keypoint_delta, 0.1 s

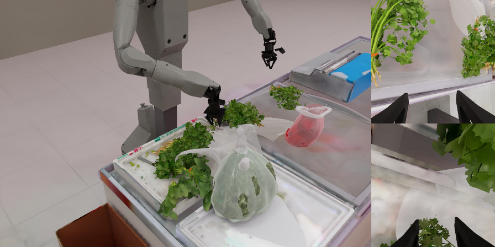R 165 1006 1462, 13 99 1, 89 -11 -44, 41. L 549 901 1987, -6 71 -71, -64 -57 -52, 53. Base. Camera 1082, 0 56 83, 100 0 0

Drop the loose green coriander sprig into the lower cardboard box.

R495485492501496526504501512 L500500500503503502497498497
